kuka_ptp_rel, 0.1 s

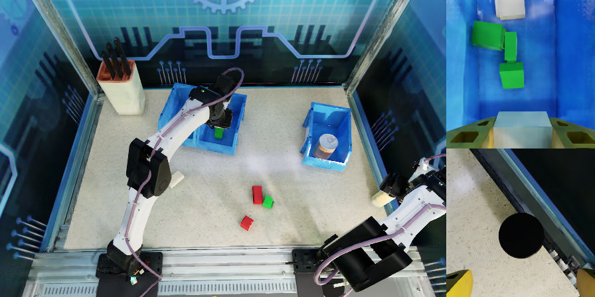R joints -59 66 53 -49 -11 -20, 170 -526 161, 41 -30 -86, -59 -81 0, 72. L joints -34 131 127 -62 -7 -19, 456 18 145, 40 -12 -91, -26 -97 1, 31. Camera -118 22 918, 51 -2 -86, -2 -100 1

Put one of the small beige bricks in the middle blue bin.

R: PTP_REL {A1 -0.12, A2 0.14, A3 0.17, A4 -0.15, A5 -0.17, A6 -0.08}
R: GRIP(72.3)
L: PTP_REL {A1 0.01, A2 0.03, A3 -0.06, A4 0.06, A5 -0.01, A6 -0.02}
L: GRIP(0.0)
